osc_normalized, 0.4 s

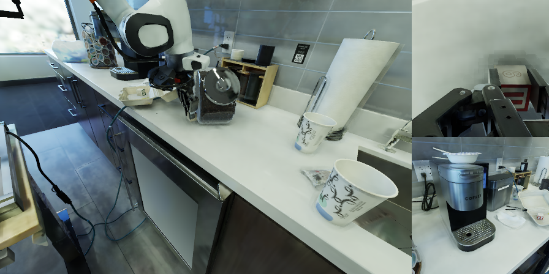R 582 -297 33, 20 -6 -98, 27 96 0, 29. Camera 202 -706 298, 64 54 -55, 68 -72 9

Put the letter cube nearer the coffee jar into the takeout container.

[-0.013, 0.004, 0.090, 0.000, -0.001, -0.003, 1.00]
